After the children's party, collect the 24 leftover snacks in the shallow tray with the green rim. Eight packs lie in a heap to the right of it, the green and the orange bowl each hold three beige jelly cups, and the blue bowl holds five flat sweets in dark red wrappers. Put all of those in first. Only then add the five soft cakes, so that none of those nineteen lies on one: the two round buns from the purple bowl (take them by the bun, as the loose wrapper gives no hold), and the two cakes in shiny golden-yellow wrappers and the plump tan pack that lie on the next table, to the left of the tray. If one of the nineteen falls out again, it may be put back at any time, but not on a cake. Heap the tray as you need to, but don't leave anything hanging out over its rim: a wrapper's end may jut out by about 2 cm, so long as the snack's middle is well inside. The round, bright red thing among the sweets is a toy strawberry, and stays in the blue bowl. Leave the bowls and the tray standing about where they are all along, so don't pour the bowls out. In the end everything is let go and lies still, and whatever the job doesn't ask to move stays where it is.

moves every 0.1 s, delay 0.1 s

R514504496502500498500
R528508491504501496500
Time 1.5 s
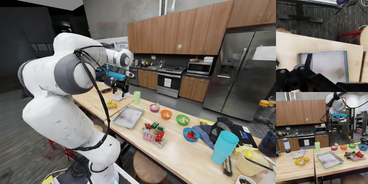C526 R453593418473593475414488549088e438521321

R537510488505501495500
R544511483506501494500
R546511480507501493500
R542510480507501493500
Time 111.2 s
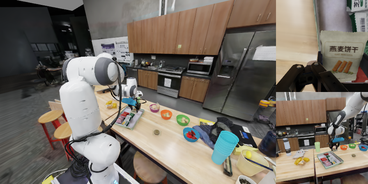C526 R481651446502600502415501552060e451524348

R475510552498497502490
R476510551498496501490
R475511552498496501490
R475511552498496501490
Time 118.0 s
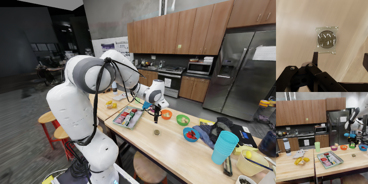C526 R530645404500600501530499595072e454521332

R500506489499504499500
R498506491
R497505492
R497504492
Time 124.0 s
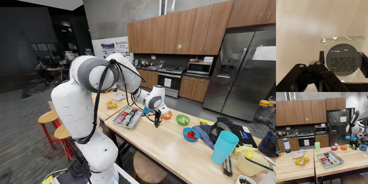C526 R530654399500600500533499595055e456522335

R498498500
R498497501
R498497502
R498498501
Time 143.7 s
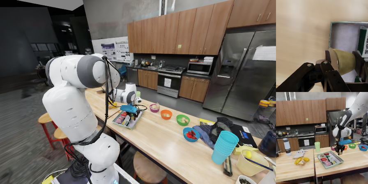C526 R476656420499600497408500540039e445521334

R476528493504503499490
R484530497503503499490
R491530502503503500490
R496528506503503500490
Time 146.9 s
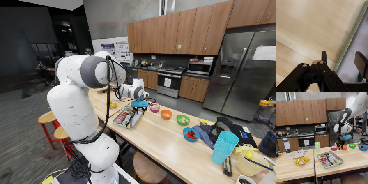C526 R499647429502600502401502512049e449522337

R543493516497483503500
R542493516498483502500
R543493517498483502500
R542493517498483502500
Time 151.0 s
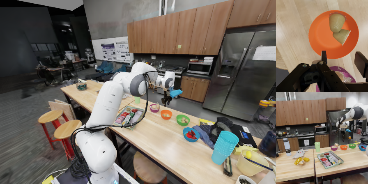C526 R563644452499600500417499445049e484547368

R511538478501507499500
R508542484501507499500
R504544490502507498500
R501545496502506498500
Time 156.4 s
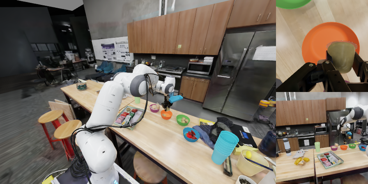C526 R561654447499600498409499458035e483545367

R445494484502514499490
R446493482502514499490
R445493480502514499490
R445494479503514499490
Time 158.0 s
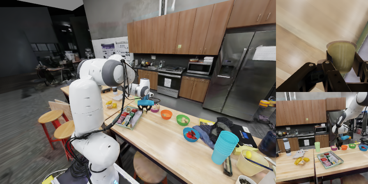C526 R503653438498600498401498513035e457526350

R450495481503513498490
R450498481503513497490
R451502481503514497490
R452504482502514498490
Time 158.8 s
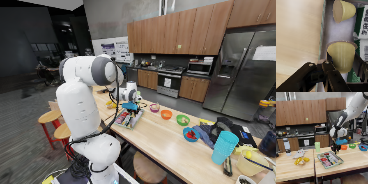C526 R478659432499600498408499539035e450523344

R491534493502504498490
R496531496
R498529497
R498524498
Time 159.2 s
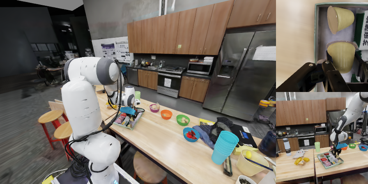C526 R476668431499600498410500543035e451525349

R499520497
R499512497502500499514
R499506497502500499510
R500502498502500499510
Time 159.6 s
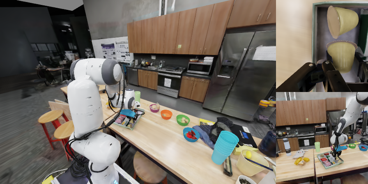C526 R476673431499600498410500543038e453526352

R500501498502500499505
R500500498
R500500498
R500501497
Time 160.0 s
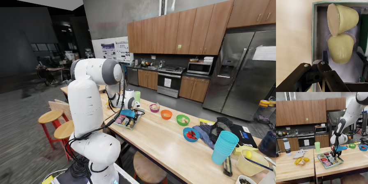C526 R476673431500600499410500543045e453526353

R499501496
R499500496
R500499497
R500498498
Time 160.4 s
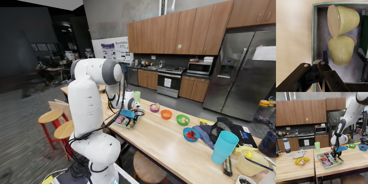C526 R475674431500600500410500543045e453526352

R500477499
R500456499
R507440500500504500500
R514431501499508501500
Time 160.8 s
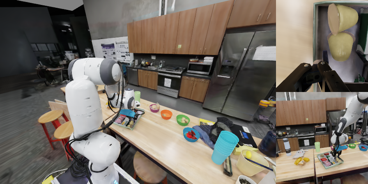C526 R476669431501600501410501543045e452525349

R525441504499511502500
R533455507499512502500
R534471509499512503500
R537484511498512504500
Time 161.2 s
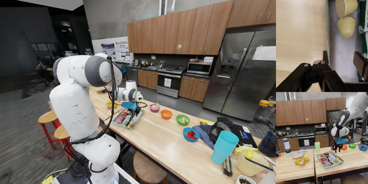C526 R486651432503600502415502553045e448522339

R539490513498512504500
R539494515498512504500
R541496517498512504500
R542497518498512504500
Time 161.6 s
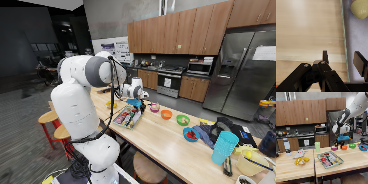C526 R497647433504600502421501561045e450522340

R540497518498512504500
R542497519498512504500
R543497519497512504500
R541497519497511504500
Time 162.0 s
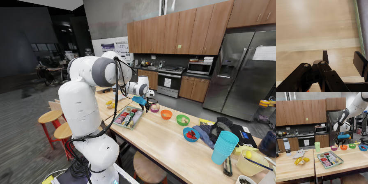C526 R510645436504600502429501570045e454524344

R543497520498512504500
R544497520498512504500
R542498519498511504500
R543498520498512504500
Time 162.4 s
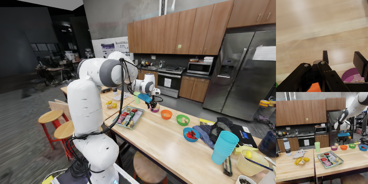C526 R523642439504600502438501578045e460526349

R543498521498512505500
R541498521499511505500
R542498521499511505500
R543499521499512504500
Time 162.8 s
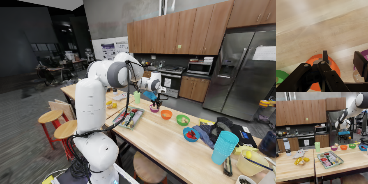C526 R538640442504600501449501586045e466530355

R541499521499511504500
R542500521499512504500
R541502521499511505500
R539503521499510505500
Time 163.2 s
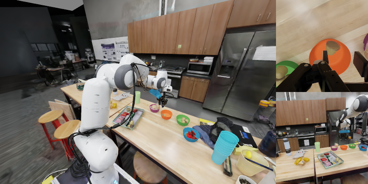C526 R550638445504600501458500591045e471534359

R529504519499507504500
R523509518499506504500
R517512517499505504500
R514514515499504504500
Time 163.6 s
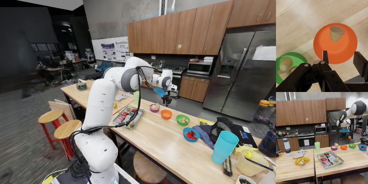C526 R560638447504600501466500594045e477539363

R512514514499503504500
R509512512499503504500
R507511512499502504500
R506510511499502504500
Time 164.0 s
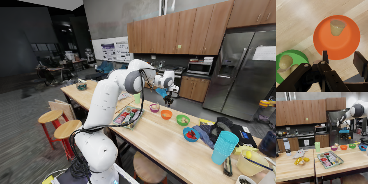C526 R564640449503600501470500595045e480543366

R506509511499502504500
R506510511499502504500
R503509510499501504500
R500508509500500504500
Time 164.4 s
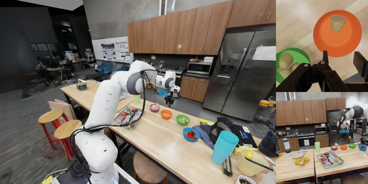C526 R567642449503600500473501596045e481545368

R498506509500500504500
R496505508500500504500
R496505508499499503500
R496505507499499503500
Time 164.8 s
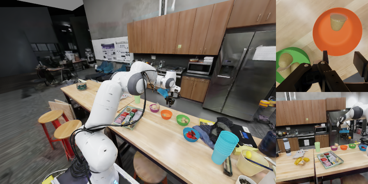C526 R567642450502600501473500596045e482546369

R497505507
R498504506
R499502504
hold
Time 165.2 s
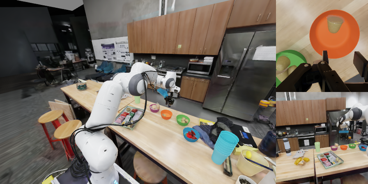C526 R567643452500600500473500596045e483547370

hold
R500499498
R500499498
R499499498
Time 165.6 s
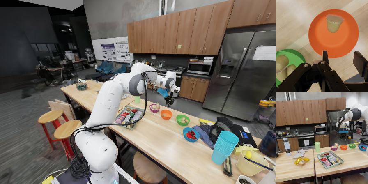C526 R567643452500600500472500596045e483548371

R498499498
R498499499
R498499499
R498499499
R498499499
R492512497500502501500
R485525496500504501500
R481537495500506500500
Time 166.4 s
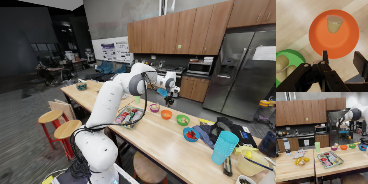C526 R566644452500600499472500596045e483548371

R480543495501508499500
R485546497501509498500
R490547498501509498500
R496548499501507498500
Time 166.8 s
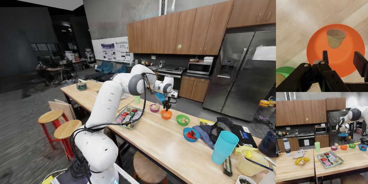C526 R560658450498600499478501597045e482549372

R501550501501506498500
R503546502502504498500
R504541503502503498500
R503531503502503498500
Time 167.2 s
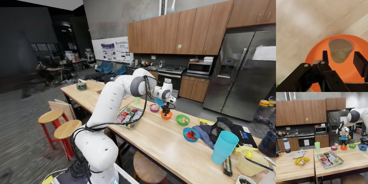C526 R559670449498600499480501598045e484552374

R503524504501502498500
R503514504501502498500
R503508504502502498500
R503505505502502498500
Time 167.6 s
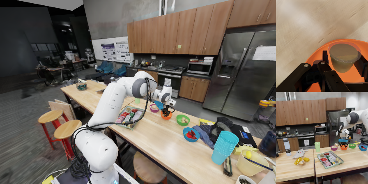C526 R559676449498600498481501598045e485555376

R503504505502502498500
R502504504502502498500
R502504504501502498500
R501505503501502499460
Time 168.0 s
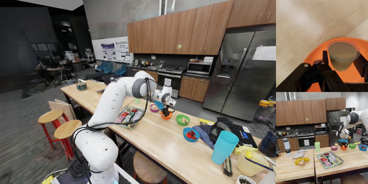C526 R560676450499600499481500598045e485555376

R500504502501501499460
R500503501500501500460
R499502500500501500467
R499502499500500500470
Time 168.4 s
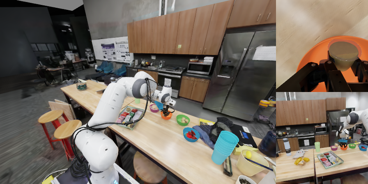C526 R560677450500600500482500598030e485555376

R499502499500500500470
R499502499499500500470
R499502499
R499502499
R499502499
R499502499
R500495498
R500488498
R501468497
R502447497
R502427497
R502414497
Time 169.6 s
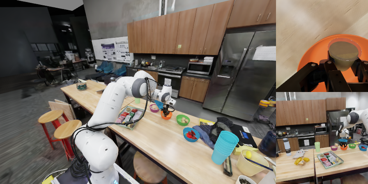C526 R560670451500600500483500599030e484552375

R502430496
R502453494
R502475494
R503487494
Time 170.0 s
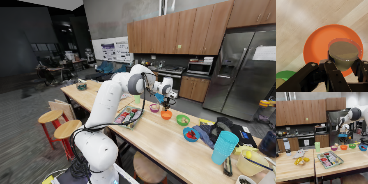C526 R560656451500600501483499599030e481547371

R503490494
R503490495
R503489496
R502489499
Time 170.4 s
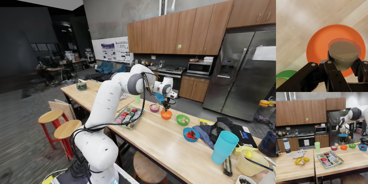C526 R561655450500600500483500599030e481547371

R501491500
R500494501
R499498501
hold
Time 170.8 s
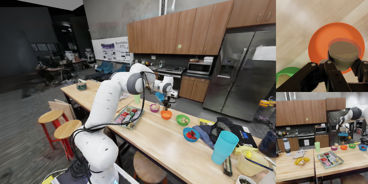C526 R561653450500600500483501599030e480546370

R500502500
R501502500
R501502500
R500502500
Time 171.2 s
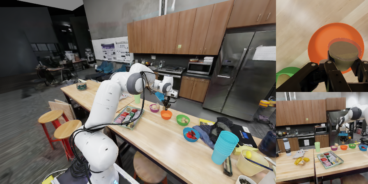C526 R561652450500600499483501599030e480546370

R500502500
R500502500
R500502500
R500502500
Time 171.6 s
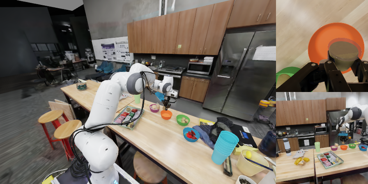C526 R561652450500600499483501599030e480546370

R485502498501495500490
R470502497501490500490
R458501495501486500490
R451497494502483500490
R447494492502482500490
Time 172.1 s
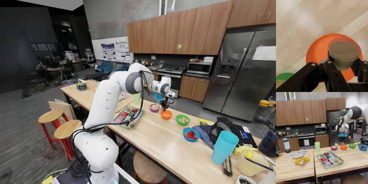C526 R552655450499600498474502596030e477543369

R448492490503482499490
R448492489503482499490
R447493488503482499490
R448494488503482499490
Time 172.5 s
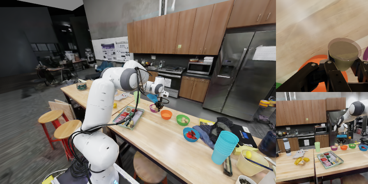C526 R540654449499600497460502592030e472538366

R448494488503482499490
R448494488503482499490
R450494489503482499490
R450494489504482499490
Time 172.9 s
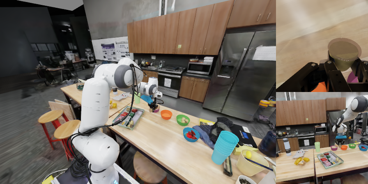C526 R523654447499600497444502583030e465533361

R450494489504482499490
R451494489504482499490
R451493489503482499490
R451493490503482498490
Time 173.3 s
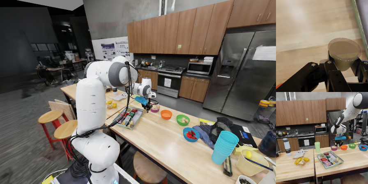C526 R510654445498600497433501574030e461529357

R452493490504482498490
R452496491504482499490
R453499490504482499490
R455501491504482499490
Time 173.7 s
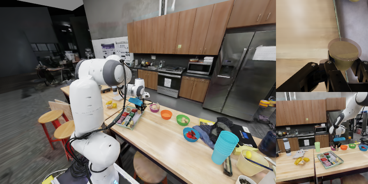C526 R495654443499600497421501562030e456526353

R462513492504483499490
R468524493503484499490
R475529494503486499490
R486531497503490499490
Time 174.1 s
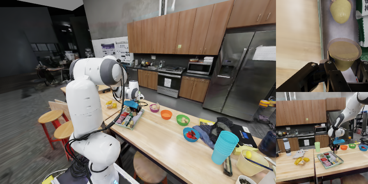C526 R482660441499600497412501548030e453526352

R494531501503493499490
R499528503503496499490
R500526505503497500490
R501521505503497500490
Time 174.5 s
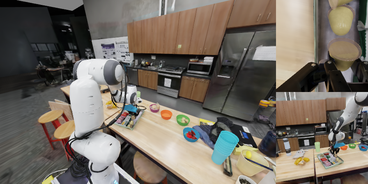C526 R480668439500600498410501544030e454527355

R501517505503498500490
R502510505503498499516
R502505505503498499516
R502501505503498499516
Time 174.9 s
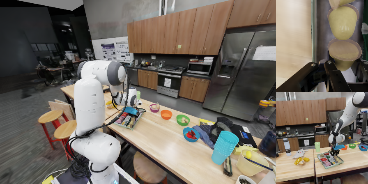C526 R480673439499600498410500544033e456529359

R502499505503499499509
R502499505503499500500
R502499505503499500500
R502500503
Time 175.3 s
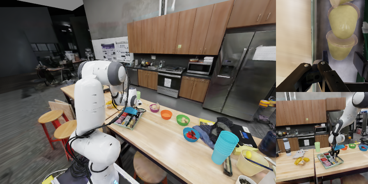C526 R480673440500600499410500543045e456529359

hold
hold
hold
hold
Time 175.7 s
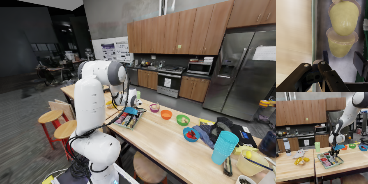C526 R481673441500600500409500542045e456529359

R499479500
R498457501
R506439500
R515427497
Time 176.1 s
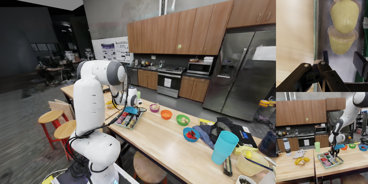C526 R481670441500600501409500542045e455528356

R527437494
R535452492
R538468492
R541481493
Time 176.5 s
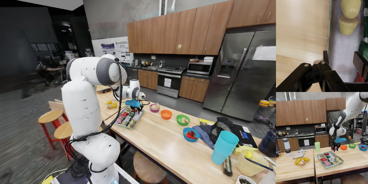C526 R491652440501600502409500542045e453524347

R542487495
R542489497
R543490499498500502505
R544491500498500502505
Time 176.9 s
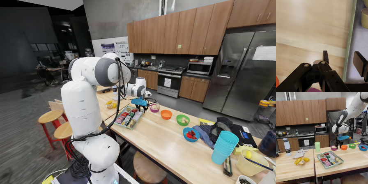C526 R503649438502600502409501542045e454524346

R543492501497500502500
R545493501497500502500
R546493501498500502500
R545493501498501502500
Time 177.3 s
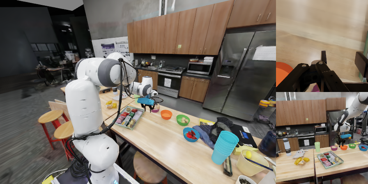C526 R518647437502600502409501542050e459526348

R545493501498501503500
R546492501498501503500
R545492502498500503500
R546492502498500502500
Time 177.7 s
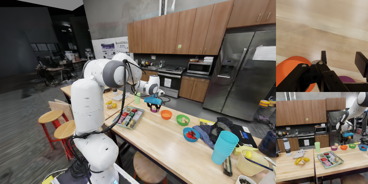C526 R531646435502600502409501542050e463527350

R546492502498500502500
R544493503498500502500
R545493503498500503505
R547493503498500503505
